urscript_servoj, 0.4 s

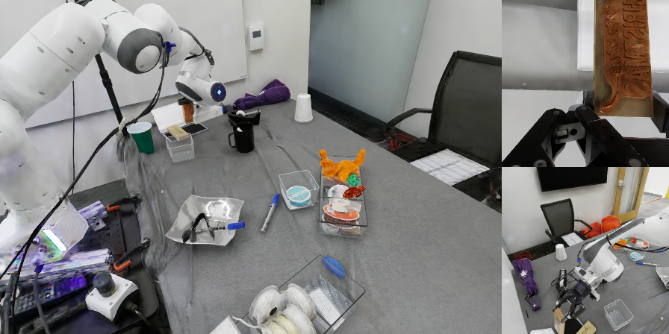R joints 7 57 35 -91 71 140 -137, 523 569 144, -15 92 -36, -99 -16 0, 52. Camera 252 -727 635, 33 75 -57, 89 -44 -7
servoj([0.1266, 1.0020, 0.6093, -1.5796, 1.2373, 2.4445, -2.3898])
rq_move(96)

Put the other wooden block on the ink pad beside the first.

servoj([0.1431, 0.9805, 0.5866, -1.6151, 1.2096, 2.4725, -2.3630])
rq_move(216)
